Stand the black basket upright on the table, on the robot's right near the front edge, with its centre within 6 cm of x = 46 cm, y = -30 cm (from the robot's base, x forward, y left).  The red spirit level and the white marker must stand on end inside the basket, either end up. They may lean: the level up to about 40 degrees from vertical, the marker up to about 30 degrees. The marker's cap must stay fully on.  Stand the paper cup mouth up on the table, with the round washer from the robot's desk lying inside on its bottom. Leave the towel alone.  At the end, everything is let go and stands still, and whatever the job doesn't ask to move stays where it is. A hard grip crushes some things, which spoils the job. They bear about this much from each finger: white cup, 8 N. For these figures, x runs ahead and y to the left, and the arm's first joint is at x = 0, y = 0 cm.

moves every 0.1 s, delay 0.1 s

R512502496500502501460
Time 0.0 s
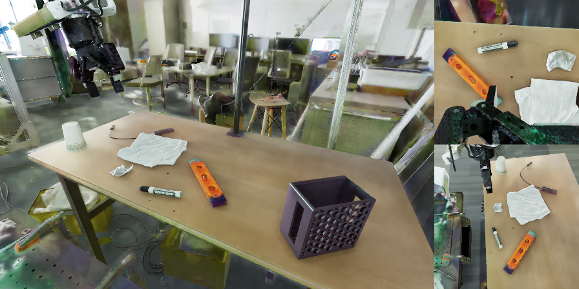C527 R434537381525596491413526541088e399437273

R524504492500504501460
R547508484501509502461
R566512478502512503472
R582515473503517504482
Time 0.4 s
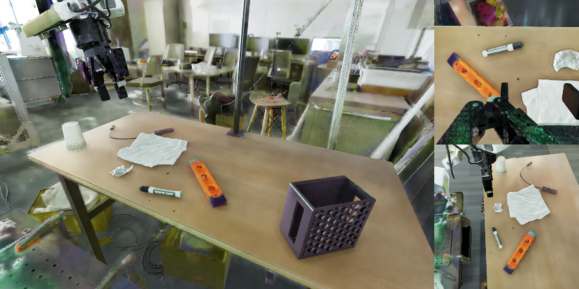C527 R441538378523597489415525547058e400436273

R590516471504520505493
R592517471504523505500
R592517472505525506500
R591516473505526505500
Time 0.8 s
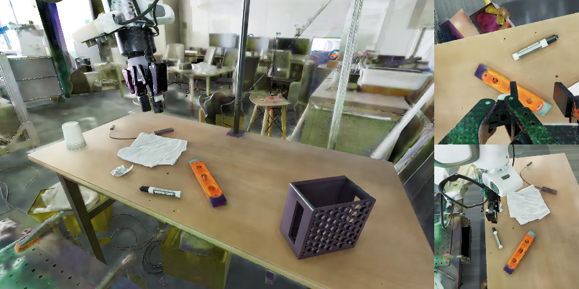C527 R467542368514598489427518566045e404436276

R592514476506527505500
R592514478507527505500
R592514479507527505500
R592515480507526505500
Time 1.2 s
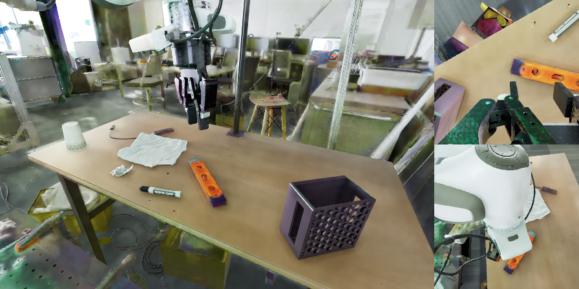C527 R494546358507599491448511585045e413435282

R593516480507525504500
R595517481507521503500
R596518480506518503500
R593519481504511502500
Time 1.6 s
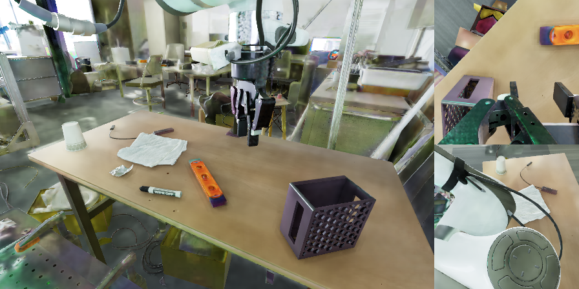C527 R520550349501600497471504596045e426437290

R591520482503505501500
R579521486
R569521489
R552522494
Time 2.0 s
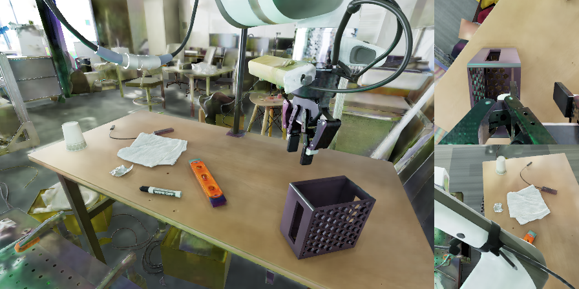C527 R544555341500600499479501598045e441443297

R538522497
R524515500
R514508502
R509502502
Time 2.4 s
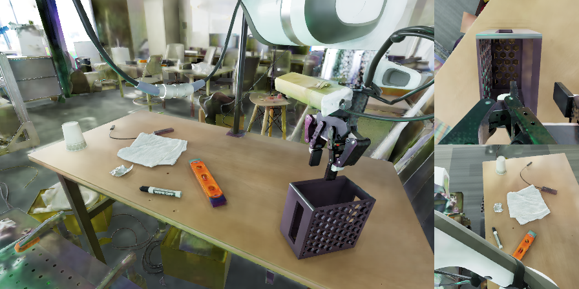C527 R554561339500600498479502598045e450448301

R506498502
R504498501
R504498501
R503499500
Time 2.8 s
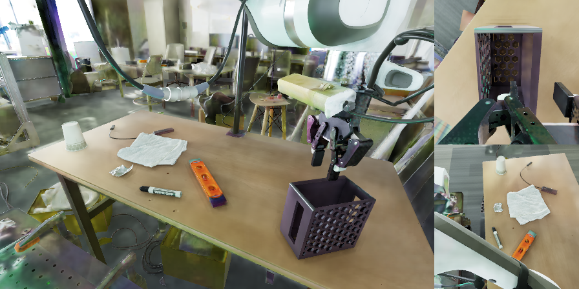C527 R556561340500600499478501598045e452449302

R502500499
hold
hold
hold
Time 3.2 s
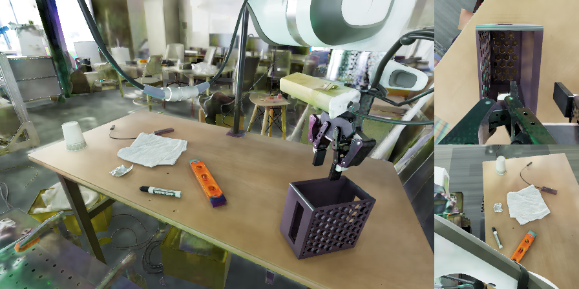C527 R556561340500600500478500597045e452449301

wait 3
R500507501
R500514502
R500524503
R500531504
R500533504
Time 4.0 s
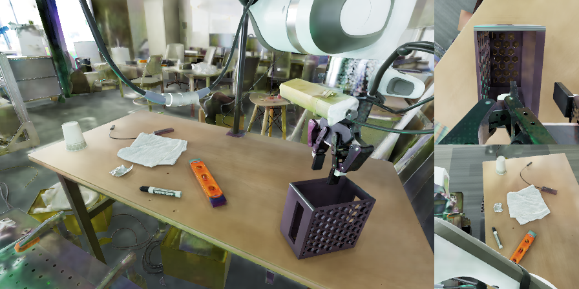C527 R556565340499600500478500598045e453450302

R498531504
R497525504
R497519504
R497511503
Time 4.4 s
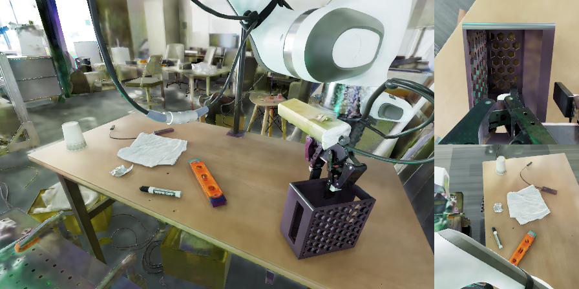C527 R557574340499600499478501598045e457453305

R496505502
R496502502
R496500502
R496500502
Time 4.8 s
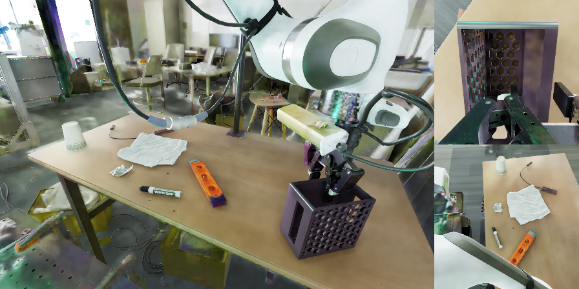C527 R557576341499600499478501598045e458454305

R496500502
R496500501
R496500500
R496499499
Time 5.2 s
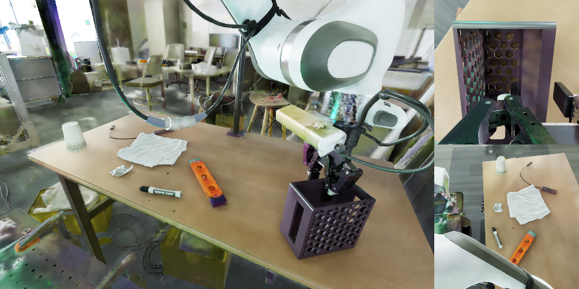C527 R557576341500600499478500597045e458454305

R497497499
R497496499
R498496499
R498497499
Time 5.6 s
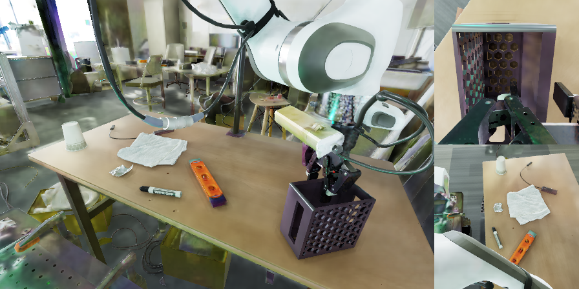C527 R556576341500600500478500597045e457454305

hold
hold
hold
hold
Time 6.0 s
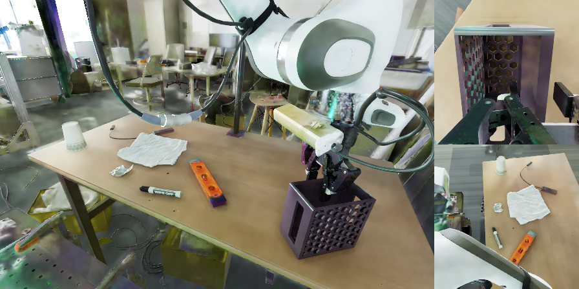C527 R556575341500600500478500597045e457453305

hold
R501501500499500500460
R501501500499500500460
R501501500499500500460
R502501500499500500469
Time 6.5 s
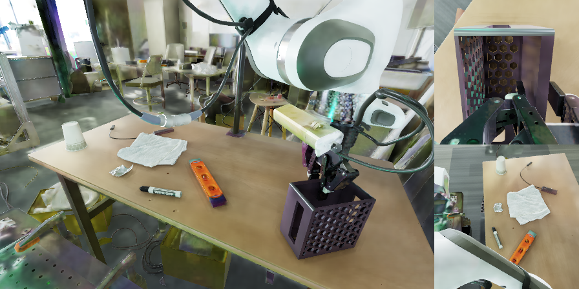C527 R556576341500600500478500597026e457453305

R502501500499500500480
R502501500499500500489
R502501500499500500489
R502501500499500500489
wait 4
R500491501
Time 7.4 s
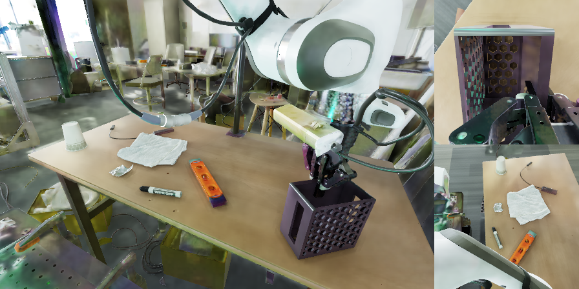C527 R556576341500600500477500597012e457453305

R498482502
R481476510
R463473517500502501490
R445475524500503501490
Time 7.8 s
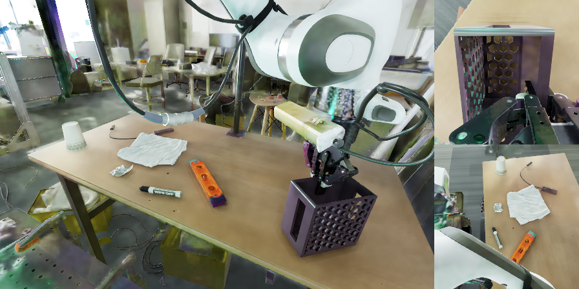C527 R556574342500600499477501597012e455452305

R432480525500504501490
R430488521501504501490
R434494517501504500490
R448502510501504499490
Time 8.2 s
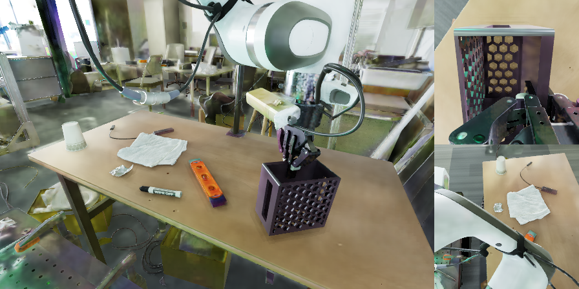C527 R541571352498600498479501598012e448448305

R459508506501503498490
R474511501501503498490
R484512498502502498490
R491506497502502498490
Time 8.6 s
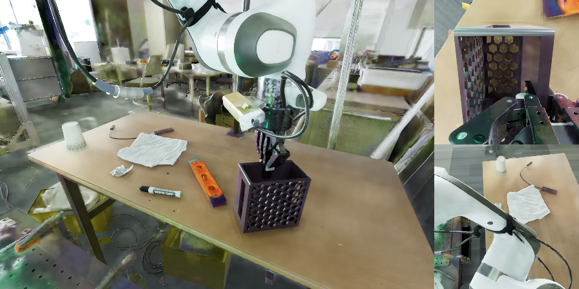C527 R530575355498600498480502598012e444446304

R495501498502502498490
R495500498
R495500498
R495500498
R495500498
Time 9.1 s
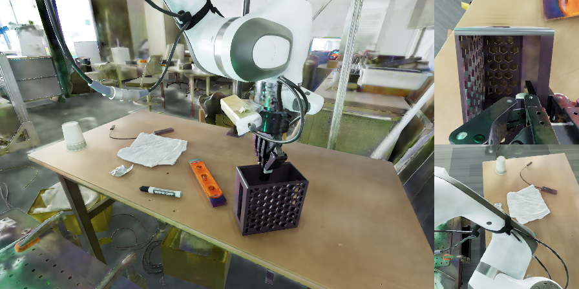C527 R530575355499600498481502598012e444446304

R495500498
R495500498
R495500498
R496500498
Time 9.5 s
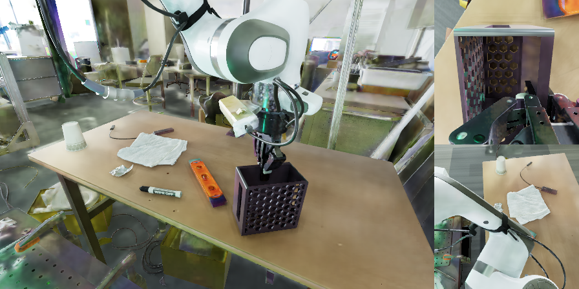C527 R529575355500600499482501598012e443445303

R497500499
R498500500
hold
hold
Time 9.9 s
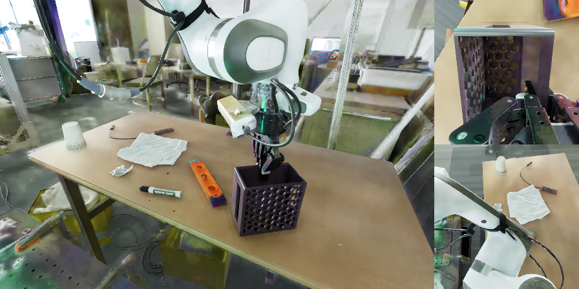C527 R528575354500600499482501598012e443445303

hold
R499500501500500501529
R499500501500500501529
R500499501500500501528
R501498501500499500518
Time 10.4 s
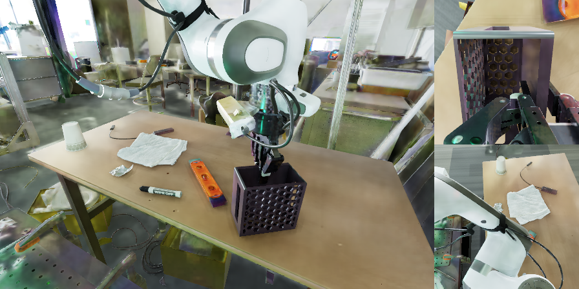C527 R528576354500600499483500598028e443445303

R502497501500499500508
R502497501
R502497501
R503497501
R502498501
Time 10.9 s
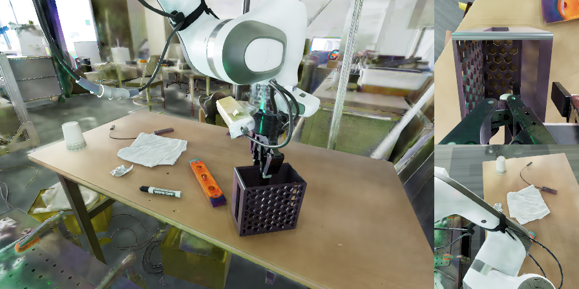C527 R528576354500600500483500598041e443445303

R502498500
hold
hold
R500489499
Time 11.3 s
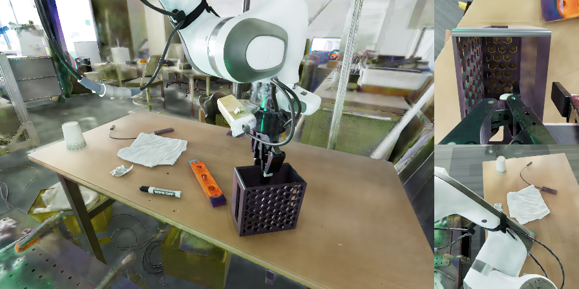C527 R528575354500600500482500598041e442445303

R500477499
R494457501
R488440502
R462447506500501498500
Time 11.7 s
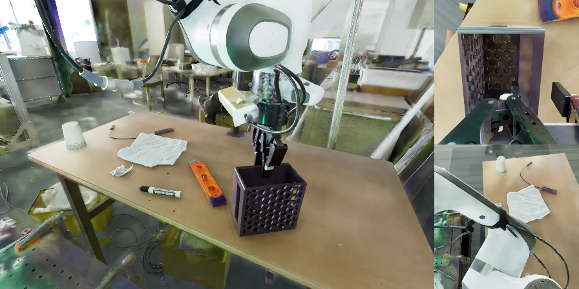C527 R528569355499600500482500598041e440443301

R438460510500502496500
R417482511500507489500
R405499511500511483500
R403510510501515476500
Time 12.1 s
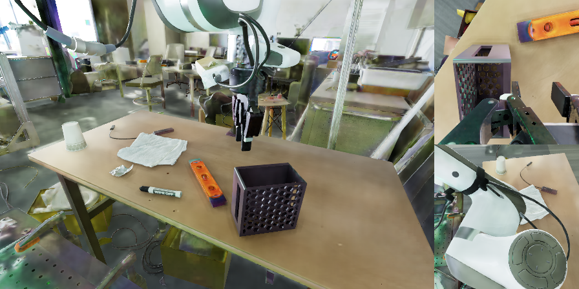C527 R513557360502600500484500599041e427438293

R403515509503517472500
R406519508503518469500
R408520508503519468500
R411524509503518468500
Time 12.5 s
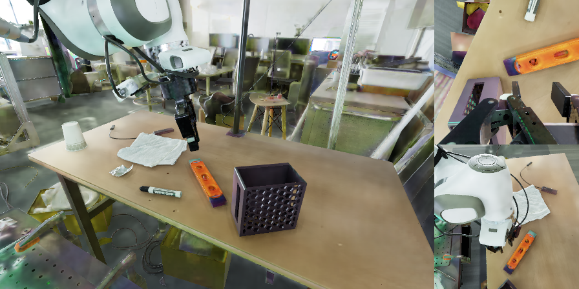C527 R485561365525597495498505600041e412435286

R413528511503518468500e468503514
R418534512502515473500
R422537512502513478500e504504537
R437542514502508486500
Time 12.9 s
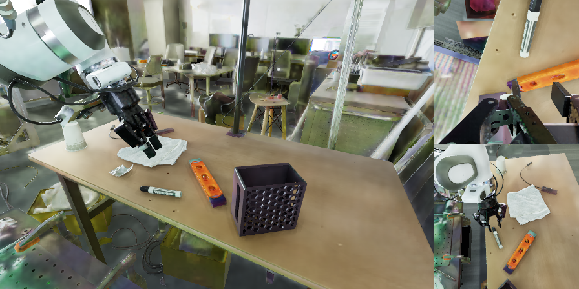C527 R460568367549586489514504599041e403436287

R452545515503505494500
R474543515503503500500
R488540513502503503500
R495530512502502504500
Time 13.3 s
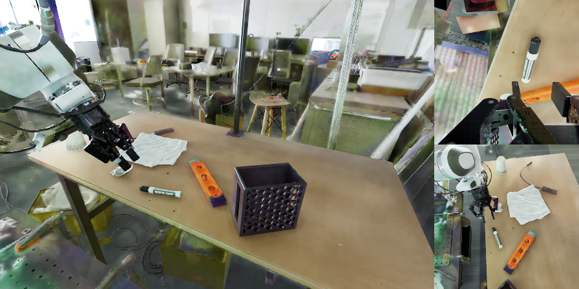C527 R447578368559580488518502598041e407437296

R496521511502502503500
R496512510502501502500
R496507509
R496505509
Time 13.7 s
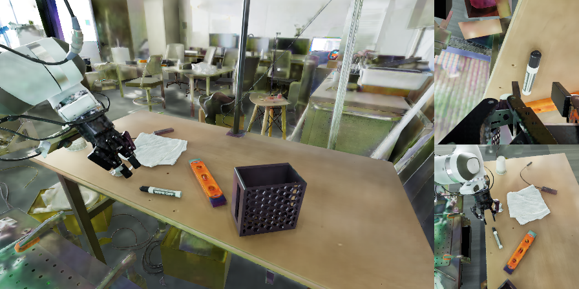C527 R447583369557581486520503598041e414438302

R496505508
R496505506
R496504504
R497503502
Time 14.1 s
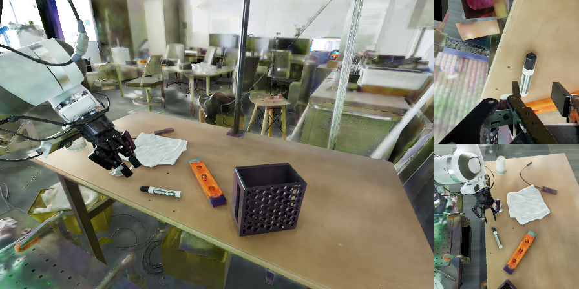C527 R446583371557581487520501598041e415438304

R498502502
R499501501
hold
hold
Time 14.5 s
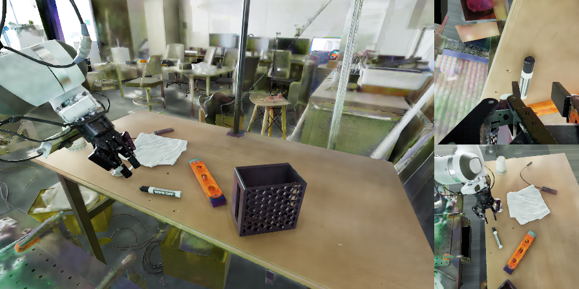C527 R446584371556582488520501598041e416439304

hold
R504506499
R507514499
R512524498500501501500
R515533496
